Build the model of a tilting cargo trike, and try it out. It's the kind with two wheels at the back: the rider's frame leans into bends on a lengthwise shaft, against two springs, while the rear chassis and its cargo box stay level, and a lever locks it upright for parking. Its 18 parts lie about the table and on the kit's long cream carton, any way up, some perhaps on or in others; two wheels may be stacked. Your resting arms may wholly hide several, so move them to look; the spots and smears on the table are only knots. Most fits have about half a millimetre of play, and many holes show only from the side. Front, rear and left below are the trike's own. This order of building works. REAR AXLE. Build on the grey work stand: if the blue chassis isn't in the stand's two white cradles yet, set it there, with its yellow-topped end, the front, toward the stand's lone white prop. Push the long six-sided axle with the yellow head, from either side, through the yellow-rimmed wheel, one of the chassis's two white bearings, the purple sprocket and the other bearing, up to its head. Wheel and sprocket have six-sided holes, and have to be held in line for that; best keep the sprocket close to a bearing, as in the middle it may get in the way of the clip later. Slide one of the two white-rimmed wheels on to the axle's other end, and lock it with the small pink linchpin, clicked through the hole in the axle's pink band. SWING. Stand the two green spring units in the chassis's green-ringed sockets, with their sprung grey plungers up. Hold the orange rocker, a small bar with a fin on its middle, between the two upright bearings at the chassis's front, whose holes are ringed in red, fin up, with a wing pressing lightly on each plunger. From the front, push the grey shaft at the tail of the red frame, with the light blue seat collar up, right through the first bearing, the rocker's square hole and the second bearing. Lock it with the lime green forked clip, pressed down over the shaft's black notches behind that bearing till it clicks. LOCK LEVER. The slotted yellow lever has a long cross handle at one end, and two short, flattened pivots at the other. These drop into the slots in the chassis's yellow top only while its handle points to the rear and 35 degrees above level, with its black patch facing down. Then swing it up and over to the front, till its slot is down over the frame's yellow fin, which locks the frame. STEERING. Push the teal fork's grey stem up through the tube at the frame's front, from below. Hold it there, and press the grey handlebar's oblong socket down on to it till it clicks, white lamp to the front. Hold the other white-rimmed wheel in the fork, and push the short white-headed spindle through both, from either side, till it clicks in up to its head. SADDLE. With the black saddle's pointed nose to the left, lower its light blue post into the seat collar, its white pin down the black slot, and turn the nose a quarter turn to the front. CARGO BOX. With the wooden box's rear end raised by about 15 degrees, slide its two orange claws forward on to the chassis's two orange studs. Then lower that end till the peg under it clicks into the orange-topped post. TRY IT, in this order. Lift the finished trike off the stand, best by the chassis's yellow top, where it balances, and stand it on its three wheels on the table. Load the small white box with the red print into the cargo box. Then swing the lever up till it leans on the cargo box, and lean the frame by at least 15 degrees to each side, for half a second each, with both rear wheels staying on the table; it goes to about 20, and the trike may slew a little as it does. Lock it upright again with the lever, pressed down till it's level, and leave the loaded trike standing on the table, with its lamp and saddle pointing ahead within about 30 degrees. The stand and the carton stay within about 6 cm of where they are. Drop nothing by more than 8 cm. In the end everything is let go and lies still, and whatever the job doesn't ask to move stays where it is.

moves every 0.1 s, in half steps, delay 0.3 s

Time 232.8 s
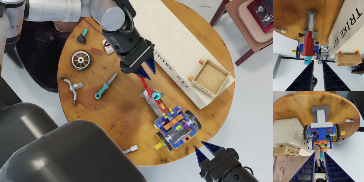C581 R544774249461575553419500441025e563666177 L508775304544579457566504575023e421687324

L491500542506474511500
L485514546507470512500
L482528539506470511500
L472546526506472511500
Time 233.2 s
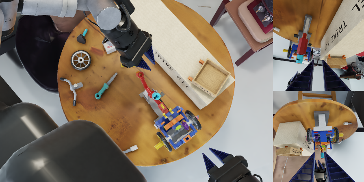C581 R550773244461575553419500442025e562666174 L508774314545584469549506587023e419682326

L467556520504474509500
L470550507503482508500e488522487
L470552507503484508500e490528483
L470556507502480506500
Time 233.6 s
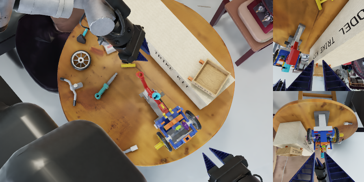C581 R550773244461575554419500442025e562666174 L503782321544588482529505596023e417682326

L468560507503480508500
L466562505503482508500
L469562506503480508500
L468558507502482509500
